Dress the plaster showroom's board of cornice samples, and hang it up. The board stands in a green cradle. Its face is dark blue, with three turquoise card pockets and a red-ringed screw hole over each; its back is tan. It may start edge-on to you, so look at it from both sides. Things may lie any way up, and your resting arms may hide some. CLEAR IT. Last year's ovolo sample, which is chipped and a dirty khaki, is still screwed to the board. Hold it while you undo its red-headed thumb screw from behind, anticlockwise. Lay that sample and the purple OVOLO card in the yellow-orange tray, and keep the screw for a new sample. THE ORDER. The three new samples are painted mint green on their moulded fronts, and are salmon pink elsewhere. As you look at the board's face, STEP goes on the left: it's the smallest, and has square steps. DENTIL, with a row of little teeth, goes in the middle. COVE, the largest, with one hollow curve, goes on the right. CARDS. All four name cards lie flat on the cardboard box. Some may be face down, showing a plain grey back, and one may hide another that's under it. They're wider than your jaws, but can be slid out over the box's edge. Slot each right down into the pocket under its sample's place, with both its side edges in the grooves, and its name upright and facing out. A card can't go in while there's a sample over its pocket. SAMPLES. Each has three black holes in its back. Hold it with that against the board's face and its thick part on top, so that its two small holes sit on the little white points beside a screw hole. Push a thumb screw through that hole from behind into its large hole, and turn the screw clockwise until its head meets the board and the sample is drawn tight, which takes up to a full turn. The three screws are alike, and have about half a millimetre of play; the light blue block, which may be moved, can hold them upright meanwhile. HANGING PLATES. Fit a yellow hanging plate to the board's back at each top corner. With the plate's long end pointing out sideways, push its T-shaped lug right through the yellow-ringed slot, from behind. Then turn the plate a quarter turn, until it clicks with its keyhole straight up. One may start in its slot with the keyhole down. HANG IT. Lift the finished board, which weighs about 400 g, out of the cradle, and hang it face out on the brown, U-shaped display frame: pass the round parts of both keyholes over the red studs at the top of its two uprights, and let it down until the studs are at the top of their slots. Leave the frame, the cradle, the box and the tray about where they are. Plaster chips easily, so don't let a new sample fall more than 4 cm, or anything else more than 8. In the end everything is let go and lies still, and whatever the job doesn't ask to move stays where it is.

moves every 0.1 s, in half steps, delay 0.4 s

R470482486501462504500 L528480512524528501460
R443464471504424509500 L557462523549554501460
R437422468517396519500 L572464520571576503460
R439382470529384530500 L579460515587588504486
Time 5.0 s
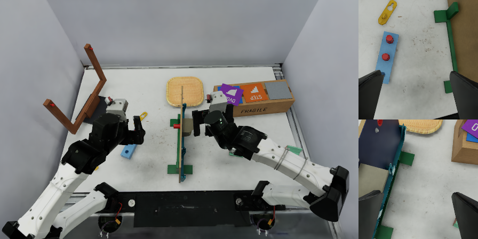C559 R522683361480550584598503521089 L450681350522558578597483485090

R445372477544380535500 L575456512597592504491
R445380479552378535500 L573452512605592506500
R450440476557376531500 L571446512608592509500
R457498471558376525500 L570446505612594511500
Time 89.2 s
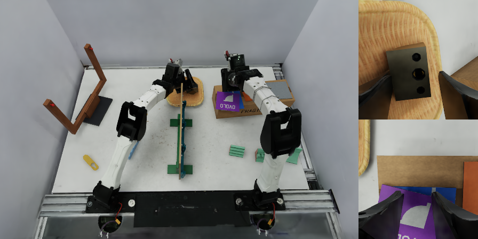C559 R553704418497576565600498507036 L510731441556557560578439485060

R508492461495496503500 L497514495
R506494467495496503500 L497514495
R503500472495496503500 L497514495
R505504474495496503500 L497514495
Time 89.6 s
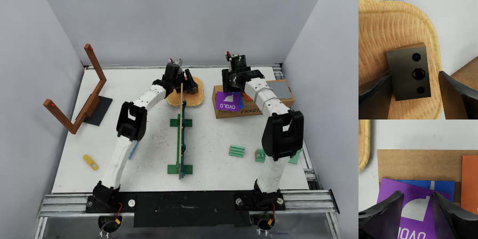C559 R553703415497577564600498507036 L510731441556557560578439485060

R505504474495496503500 L497514495
R505506474495496503500 L497514495
R502502480 L497514495
R500500488 L497514495
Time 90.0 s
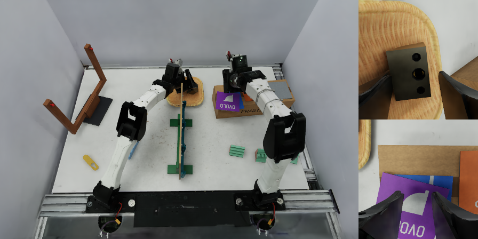C559 R554702414497576564600498507036 L510731441556557560578439485060

R501500496 L497514495
R502504498 L497514495
R504504499 L497514495
R504504501 L497514495
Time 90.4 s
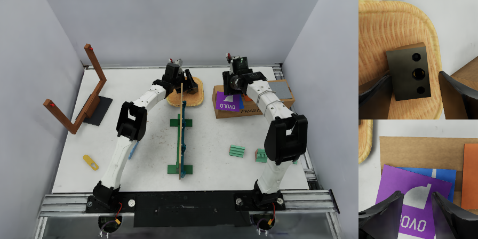C559 R553702411495577563600499509036 L510731441556557560578439485060

L497514495
L497514495
L497514495
L497514495
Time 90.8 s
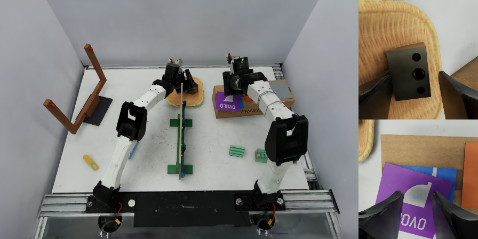C559 R553702410494578563599500510036 L510731441556557560578439485060

R505480495507490485505 L497514495
R511462486515482472505 L497514495
R503454472522466457500 L497514495
R494450466531456447500 L497514495
R477454471534446439500 L497514495
R472462478537442436500 L497514495
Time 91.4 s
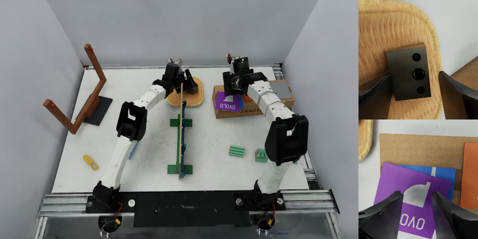C559 R554702410494578563599498512038 L510731441556557560578439485060

R476468485537444434500 L497514495
R478468488539444434500 L497514495
R478468490543444435500 L497514495
R474468489545444437500 L497514495
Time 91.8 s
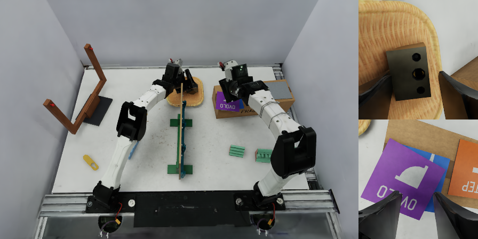C559 R553697402495572569591475532040 L510731441556557560578439485060

R472478488545444437500 L497514495
R470486488545444437500 L497514495
R468494486545444437500 L497514495
R467498483545444437500 L497514495
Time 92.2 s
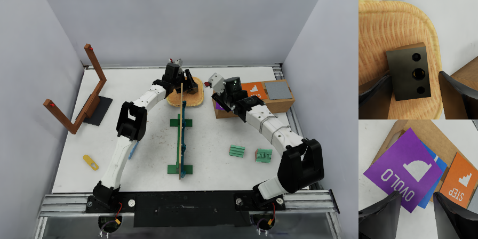C559 R549697395493564577566445552040 L510731441556557560578439485060

R465504481542448443500 L497514495
R465506481540450449500 L497514495
R472516499530464461500 L497514495
R477524514520474471500 L497514495
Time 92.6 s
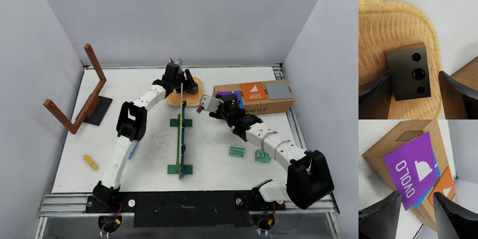C559 R546701389486555582529423557040 L510731441556557560578439485060

R479508524515486485500 L497514495
R482502521509492494500 L497514495
R487498514507496497500 L497514495
R488496510506498501500 L497514495
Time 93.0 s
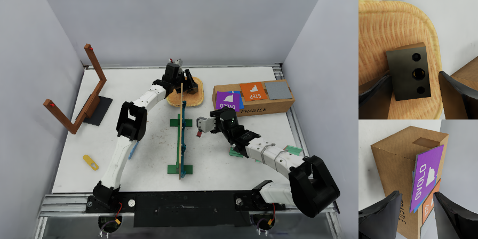C559 R544707384479550584495414550040 L510731441556557560578439485060

R490498508 L497514495
R490502508 L497514495
R491504506 L497514495
R493504503 L497514495
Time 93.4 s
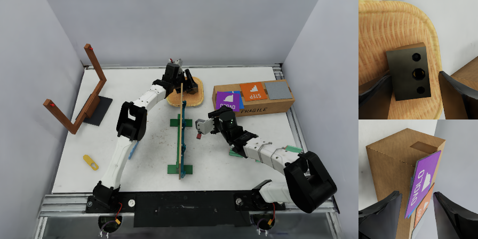C559 R543708386478548585487412547040 L510731441556557560578439485060

R494500501 L497514495
R496498499 L497514495
L497514495
L497514495
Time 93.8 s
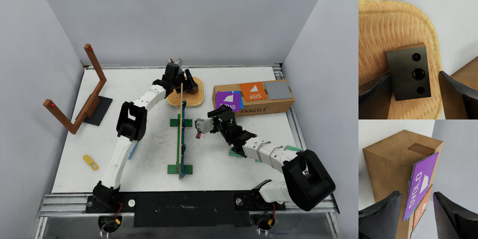C559 R542708387478547585488412545040 L510731441556557560578439485060

L497514495
L497514495
R497500506502500500485 L497514495
R493500513504498503485 L497514495
